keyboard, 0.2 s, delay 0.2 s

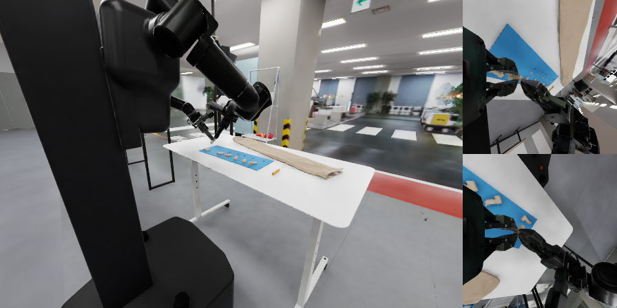R -101 265 1086, -48 77 43, 25 -35 90, 8. L -125 285 1102, 56 49 -67, -28 -65 -71, 15. Camera 361, 0 33 94, 100 0 0

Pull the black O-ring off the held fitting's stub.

R> d1 r1 x3 L> x15
